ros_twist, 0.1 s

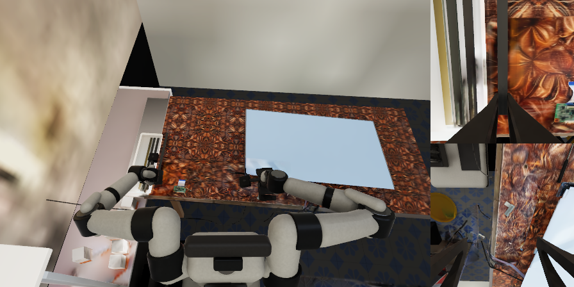R 307 -173 163, 1 1 -100, 100 3 1, 89. L 410 317 38, 33 -4 -94, -7 -100 2, 11. Camera -94 23 1205, 52 1 -86, 1 -100 -1

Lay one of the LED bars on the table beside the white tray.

right_twist: {linear: {x: 0.000, y: 0.000, z: 0.000}, angular: {x: 0.00, y: 0.00, z: 0.00}}
right_gripper: {position: 0.089}
left_twist: {linear: {x: 0.049, y: -0.075, z: 0.022}, angular: {x: 0.02, y: -0.06, z: -0.07}}
left_gripper: {position: 0.000}
